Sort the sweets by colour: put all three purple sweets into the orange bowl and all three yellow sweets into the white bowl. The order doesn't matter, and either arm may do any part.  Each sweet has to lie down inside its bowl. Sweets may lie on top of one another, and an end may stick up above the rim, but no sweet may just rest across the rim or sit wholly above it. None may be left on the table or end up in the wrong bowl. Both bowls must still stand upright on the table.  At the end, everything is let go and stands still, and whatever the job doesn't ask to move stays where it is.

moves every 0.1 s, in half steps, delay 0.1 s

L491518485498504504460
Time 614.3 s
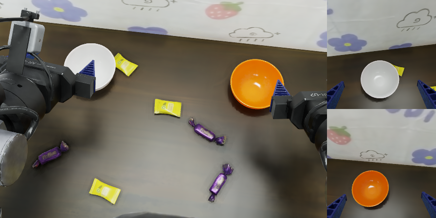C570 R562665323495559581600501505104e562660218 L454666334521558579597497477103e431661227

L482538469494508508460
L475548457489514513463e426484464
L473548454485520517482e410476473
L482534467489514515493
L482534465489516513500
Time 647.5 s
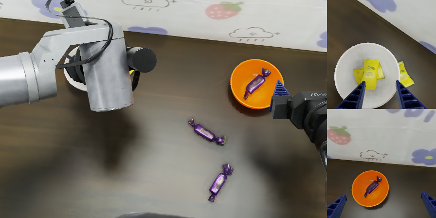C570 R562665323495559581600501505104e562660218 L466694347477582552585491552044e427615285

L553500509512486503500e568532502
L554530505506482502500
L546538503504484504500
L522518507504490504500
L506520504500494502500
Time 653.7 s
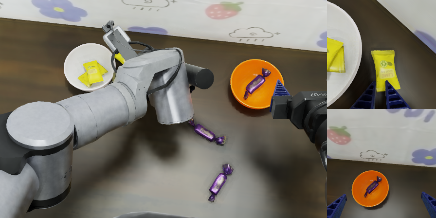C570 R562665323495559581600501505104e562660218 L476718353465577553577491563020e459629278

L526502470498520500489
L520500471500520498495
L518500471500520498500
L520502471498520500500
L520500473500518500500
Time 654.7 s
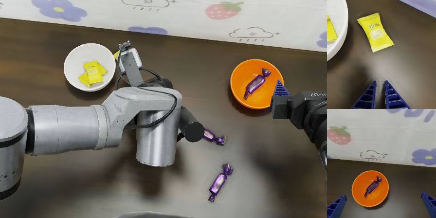C570 R562665323495559581600501505104e562660218 L484718341482577561592491539014e443630280

L504498496
hold
L500488500
L500478500
L502482502
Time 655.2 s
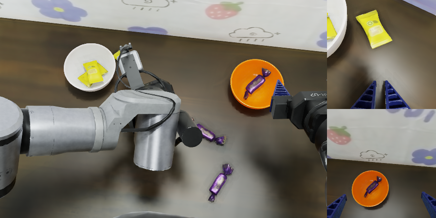C570 R562665323495559581600501505104e562660218 L484717340483577561593491537014e442629280

L504492502
L502496500
L502496500
hold
hold
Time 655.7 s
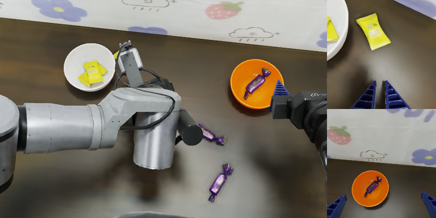C570 R562665323495559581600501505104e562660218 L485716340483577561593491537014e441628281

hold
L500492504497512510491
L499484510493524520491
L497484516493528522500
L493490518493526522500
L493494518493526522500
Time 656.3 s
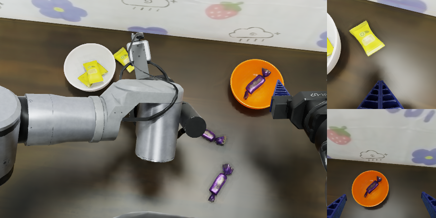C570 R562665323495559581600501505104e562660218 L485713342483578560598505520002e442625283

L495496520493526522500
L493498522493526520500
L491498525493526520500
L487500525493526522500
L489502525493528522500
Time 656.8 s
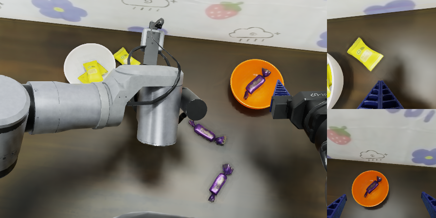C570 R562665323495559581600501505104e562660218 L483712347482579558596528491002e446621285

L487502525493528522500
L485502525493526522500
L483504525493526522500
L481504525493526522500e510506495
L479504525493526522500e508508496
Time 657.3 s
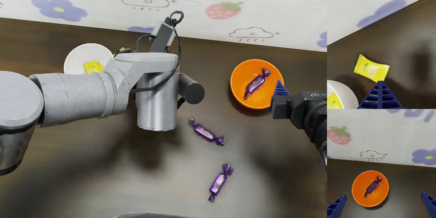C570 R562665323495559581600501505104e562660218 L480713353481580558584544467002e449620285

L479506523493524520500
L475508524493524520500
L474504526493526520500
L483502517497514512500
L485502515499510510500
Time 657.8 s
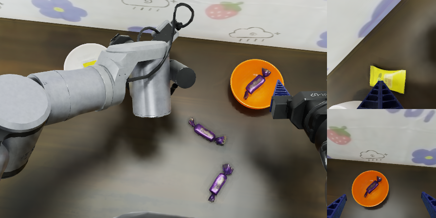C570 R562665323495559581600501505104e562660218 L475714359480580557564555446002e451620284

L485504513497516514500
L483502513497514512500
L489502511496510508500
L492506506498504504500
L494510504
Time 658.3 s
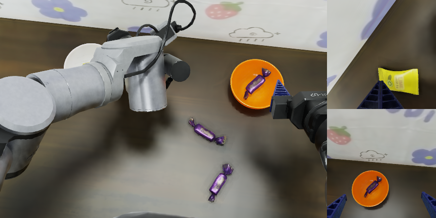C570 R562665323495559581600501505104e562660218 L472715362479580557553558438002e452621284

L496514500
L496514498
L496514498
L496510498
L496506498
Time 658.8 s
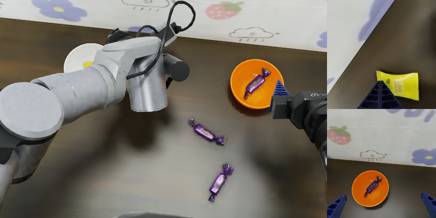C570 R562665323495559581600501505104e562660218 L472717362479579557553558438002e454623283

L498504498
L498504498
L498504498
L498504498
L498502498
hold
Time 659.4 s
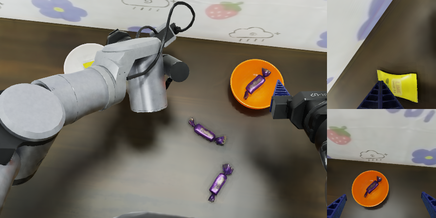C570 R562665323495559581600501505104e562660218 L472717362479579557553558438002e454623283

hold
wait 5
L500502500
L500506500
L508506494500504500500
L513504485500506500500
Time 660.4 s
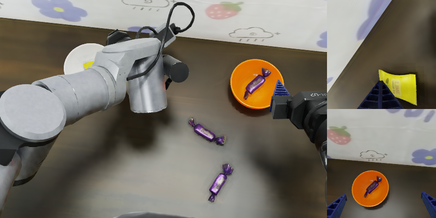C570 R562665323495559581600501505104e562660218 L472718362479579557553559438001e454623283

L524504472500508500500
L532502464498512500500
L533502456498514500505
L527500456500512500505
L523500455500514498505
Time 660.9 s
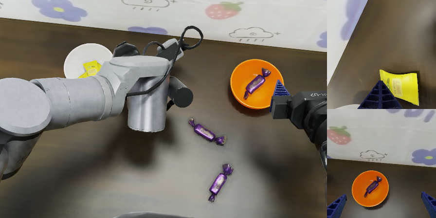C570 R562665323495559581600501505104e562660218 L477718354483579559547559435001e449622284

L517500457498514498500e466502502
L510500471498508500500e478508497
L509502475500504500500
L507500476500506500500
L503502482
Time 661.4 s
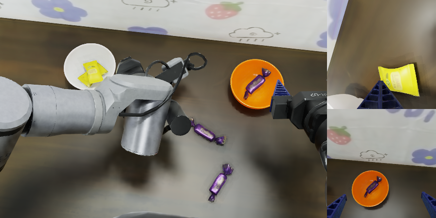C570 R562665323495559581600501505104e562660218 L480718345488579560542559431001e443621284

L502500492
hold
L500480500
L500460500
L506468504
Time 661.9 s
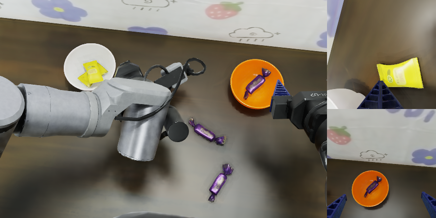C570 R562665323495559581600501505104e562660218 L479716344488579559541559430002e442620285

L508488502
L504498502
L502498502
L502498502
L502498502
L502498502
L502498502
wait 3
L502488500500492494540
L502478500499484488540
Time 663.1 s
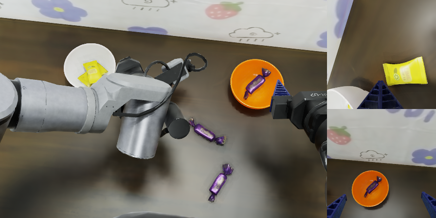C570 R562665323495559581600501505104e562660218 L480713344488580559542558431009e440618286

L502474500499476484540
L502478498497470480529
L504478498497466478517
L502480498497466480506
L504482496497466482500
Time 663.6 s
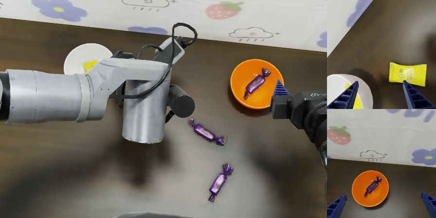C570 R562665323495559581600501505104e562660218 L480707344487583555568548444064e439616287

L500482496499464482500
L502482496499466482500
L502484494497466482500
L504484494499464482500e498512496
L502484494499464484500e500514496
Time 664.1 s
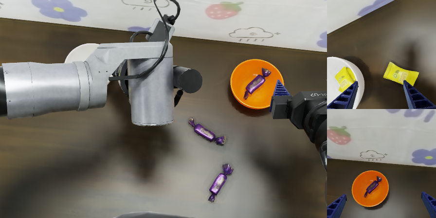C570 R562665323495559581600501505104e562660218 L481702343485586549589533469064e439615287

L507488490497464484500
L509488489499464484500
L511498489499464484500
L511506487497464486500
L509514487499464486500
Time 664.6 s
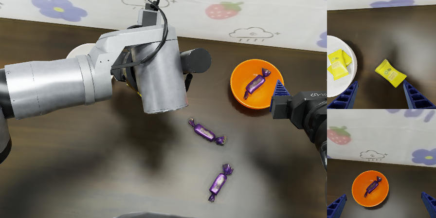C570 R562665323495559581600501505104e562660218 L484699340482589542598518504064e441618286

L507518490499462486500
L504522492499462488500
L502522494499462488500
L500522494499464490500
L500522496499462490500
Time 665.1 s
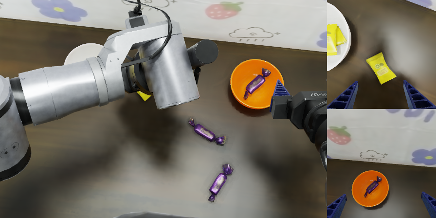C570 R562665323495559581600501505104e562660218 L486703339481591536594507534064e445621284

L500520496500472492500e513522489
L496518498500484496500e507520490
L498518494500486496500
L498514496500488498500
L500514498500490498500
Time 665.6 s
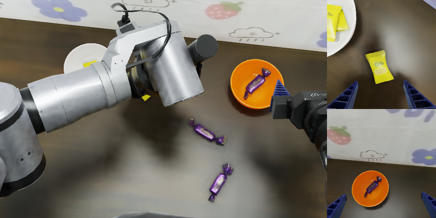C570 R562665323495559581600501505104e562660218 L487707338479592532585501552064e448625283

L500514498502488498500
L498512498500490498500
L498508498
L498504498
hold
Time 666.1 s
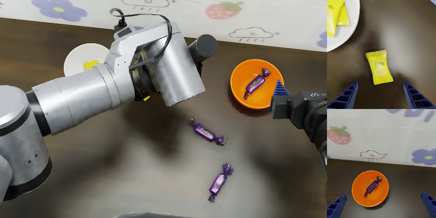C570 R562665323495559581600501505104e562660218 L487709338479593531582500558064e450626282

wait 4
L496516504
L492528508
L487528509
L489522509
L492518506
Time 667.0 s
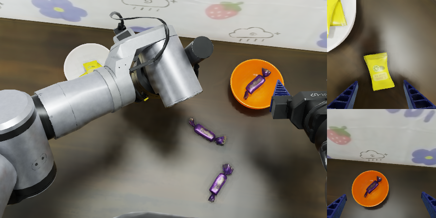C570 R562665323495559581600501505104e562660218 L486714339479593530582500558064e451627281

L492516504
L492512504
L494512504
L494512504
L494512504
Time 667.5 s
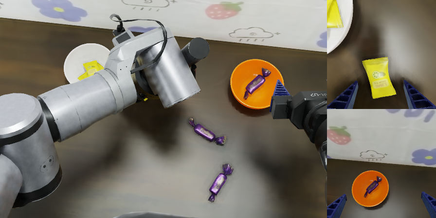C570 R562665323495559581600501505104e562660218 L485718340479593530582500558064e453628280

L494508504
L496504502
L496500502
hold
hold
L498500500502500502460
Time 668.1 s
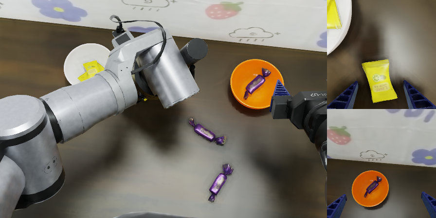C570 R562665323495559581600501505104e562660218 L485719340479593530581500558064e454628280

L498498500502500500460
L500498500500500500460
L500500500500500500466
L502498500500500500467
L502498500500500500467
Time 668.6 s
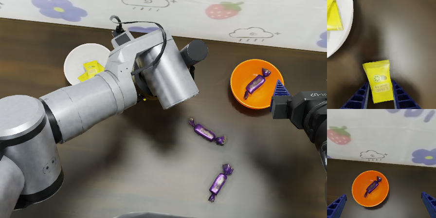C570 R562665323495559581600501505104e562660218 L484719341478593531582500558034e452628280

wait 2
L500472500502502498490
L498446502504504498490
L490418505506510496490
L484396505508514492490
L455404511504516492490
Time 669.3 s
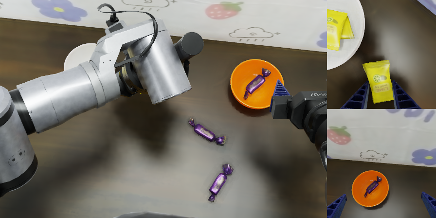C570 R562665323495559581600501505104e562660218 L482706341481592534584497554034e443625282

L433424512498516494490
L425470515492510498490
L435508514490508499490e463504488
L436526510488506499490e473512488
L452520509492502498490
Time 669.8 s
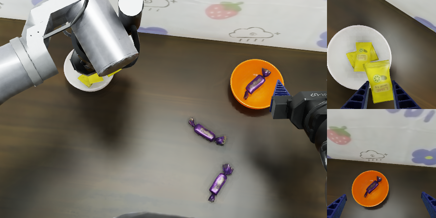C570 R562665323495559581600501505104e562660218 L464696345489595530590497544034e425620283

L472524506494500498490
L480532503492502500490
L482534501492502500490
L486528503
L486524501496500500490
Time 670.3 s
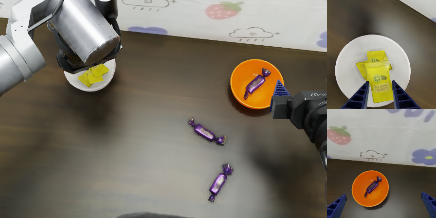C570 R562665323495559581600501505104e562660218 L459702346490596526591498542034e424621282

L488520499
L490516499
L492516498496502500490
L492514498
L492512502
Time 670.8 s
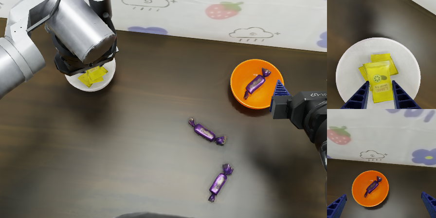C570 R562665323495559581600501505104e562660218 L457706346490597523591499542033e425622282

L494512502
L496510498
L496506498
L498504498
L498502498
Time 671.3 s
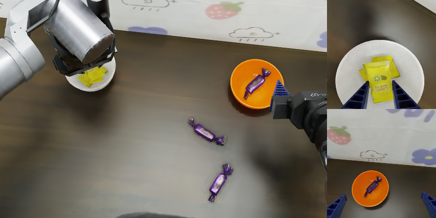C570 R562665323495559581600501505104e562660218 L457707346490597523591499542033e426622282

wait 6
R487516487498502500460 L500500500498500500515
R476532471496504500460 L500498500498500500515
R464544462490504503465e505502456 L502490502502506500512
R461546458488508505484e516500463 L502484502506510498500
R461546458488508501494 L500484500506512498500
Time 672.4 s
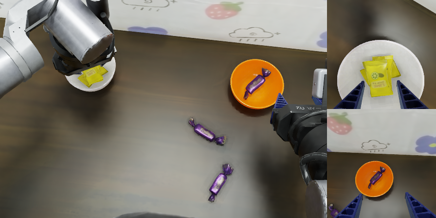C570 R558671317498562578600502500058e560661212 L456706346491597524592499539047e424622281

R459546458488508503500 L502482500508516500500
R457548457486508505500e499500476 L504480502512522499500
R461548456486510503500e513498481 L504482500512522497500
R461548458486508501500 L502484498510522499500
R459550456486510501500 L504482498510524499500
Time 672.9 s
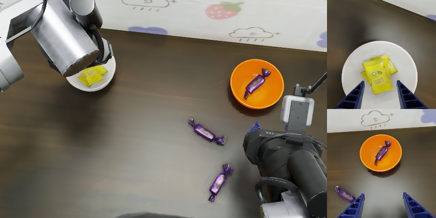C570 R548684305505571570599504490055e559661204 L457701347498594535598495521047e415620278

R461548456486512503500e499498488 L504482498510524499500
R457550455486510503500e512498495 L504482498510522501500
R463548458488508499500 L506482498510522503500
R459548458486510501500 L506482498508524502500
R461548456486512501500e494500502 L506484496508524502500
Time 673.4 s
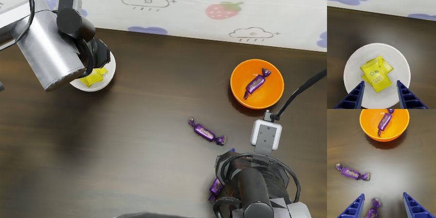C570 R540695296511578561598503479055e556660201 L458696347504590543600495502047e408618276

R461548456488512501500e508500508 L510484493508522504500
R466544464490508499500 L512486493506522504500
R477528477492504498500 L508492496504514502500
R483524479494504500500e515500511 L506494494502510502500e496506492
R483524479e525500513 L510492493502512502500
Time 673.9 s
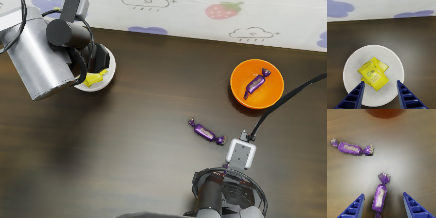C570 R532705287516584553595501470055e554661201 L459693345510588547599497484047e404616274

R483522483498500498500 L510490495502510502500
R485518487 L508492498502508502500
R487516489e513500511 L506492498502506502500
R491514489498502500500e519500515 L504494500502506502500
R494508492 L504494500
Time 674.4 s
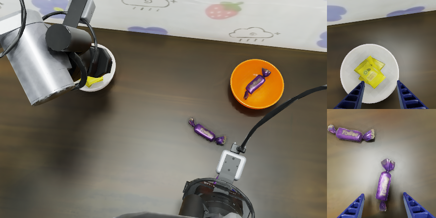C570 R528710283517584551595501467055e558661203 L461691344512587547597499477047e403617273

R494508494 L504496500502504500500
R496508494 L504496502
R496510492498500500500e511500513 L502498500502504502500
R493510490e513500517 L502496498
R496504498 L502498498500504500500
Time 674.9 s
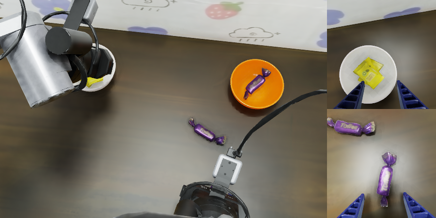C570 R527712281517585550594501467055e560661204 L463690343513587548597500474047e403616273

hold
hold
hold
hold
R502504502
R502506504
